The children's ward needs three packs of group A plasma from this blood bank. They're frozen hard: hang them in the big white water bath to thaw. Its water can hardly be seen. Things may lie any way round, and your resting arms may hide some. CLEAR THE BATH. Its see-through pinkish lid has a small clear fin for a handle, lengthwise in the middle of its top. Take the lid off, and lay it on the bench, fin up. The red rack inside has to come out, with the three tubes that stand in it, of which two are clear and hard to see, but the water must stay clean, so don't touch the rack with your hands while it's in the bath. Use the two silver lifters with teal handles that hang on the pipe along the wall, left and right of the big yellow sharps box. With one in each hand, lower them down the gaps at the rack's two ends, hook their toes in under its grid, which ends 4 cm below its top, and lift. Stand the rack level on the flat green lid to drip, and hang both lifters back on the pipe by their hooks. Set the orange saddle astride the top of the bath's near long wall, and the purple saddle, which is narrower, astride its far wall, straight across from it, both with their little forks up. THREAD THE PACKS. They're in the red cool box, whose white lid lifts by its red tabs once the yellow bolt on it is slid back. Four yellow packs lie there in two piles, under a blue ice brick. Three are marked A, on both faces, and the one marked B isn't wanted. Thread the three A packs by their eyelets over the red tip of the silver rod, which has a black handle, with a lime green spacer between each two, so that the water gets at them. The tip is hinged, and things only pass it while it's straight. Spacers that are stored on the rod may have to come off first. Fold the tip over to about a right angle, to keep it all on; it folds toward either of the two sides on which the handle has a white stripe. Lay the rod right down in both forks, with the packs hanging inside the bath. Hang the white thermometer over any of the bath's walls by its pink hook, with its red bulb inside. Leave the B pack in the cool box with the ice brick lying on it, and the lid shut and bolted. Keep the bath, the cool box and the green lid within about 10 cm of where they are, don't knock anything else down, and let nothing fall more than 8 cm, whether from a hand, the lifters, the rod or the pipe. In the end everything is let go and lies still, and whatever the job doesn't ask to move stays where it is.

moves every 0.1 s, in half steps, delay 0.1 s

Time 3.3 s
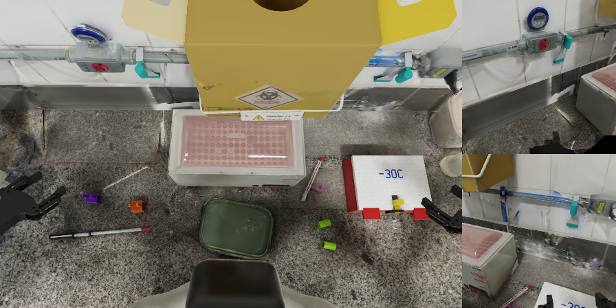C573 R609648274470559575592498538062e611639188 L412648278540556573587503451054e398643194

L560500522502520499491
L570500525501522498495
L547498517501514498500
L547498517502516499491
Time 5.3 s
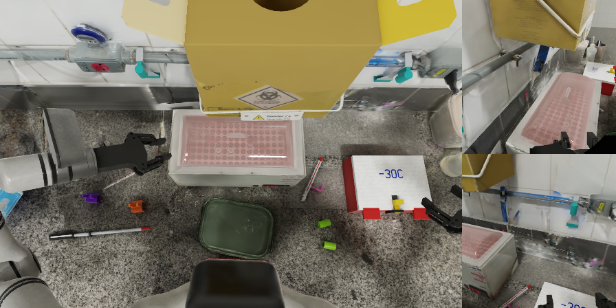C573 R609648274470559575592498538062e611639188 L469650298579552533539500408030e402646236

L561500520501520498500
L570498523501522496500
L547496517501514498500
L547498517501514498500
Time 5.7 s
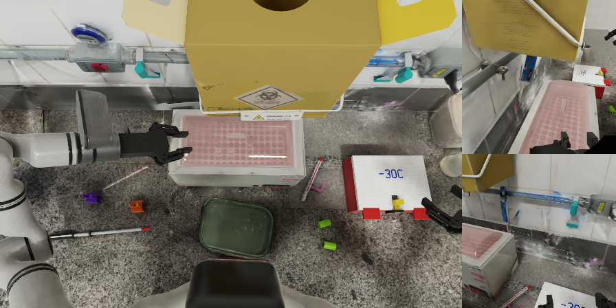C573 R609648274470559575592498538062e611639188 L481650302583551523527500404030e407644246

L560502522501520498500
L567500522501522496500
L548498515501514498500
L541498511501512498500
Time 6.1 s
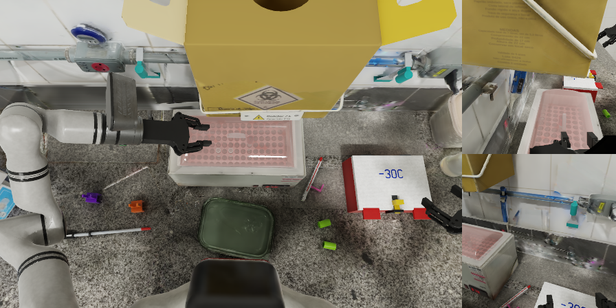C573 R609648274470559575592498538062e611639188 L492651306586550512514500401030e414642255

L538500512501512498500
L536500512498510499500
L531500508500508500500
L525500507501508498500
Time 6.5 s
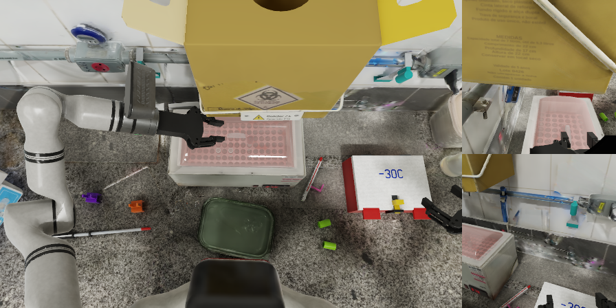C573 R609648274470559575592498538062e611639188 L499651308587549506507500400030e419639260

L519500505501506498500
L515500504500504500500
L512500503500504500500
L512500503
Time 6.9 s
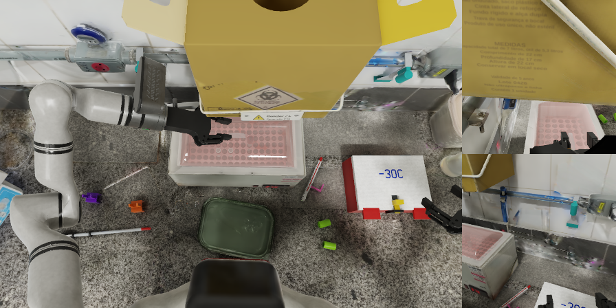C573 R609648274470559575592498538062e611639188 L502651310587549503503500400030e422638263

L512502503500504500500
L512502503
L510500503500504500500
L506500502
